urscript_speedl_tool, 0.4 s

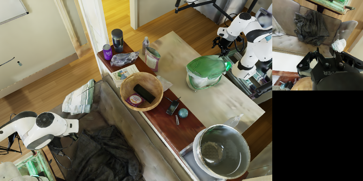R -362 1057 322, 3 99 12, -79 -5 61, 50. Camera 1498, 0 86 50, 100 0 0

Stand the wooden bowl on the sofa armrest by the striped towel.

speedl(in_tool([-0.108, -0.017, -0.023, 0.05, -0.04, -0.28]), a=5)
rq_move(108)
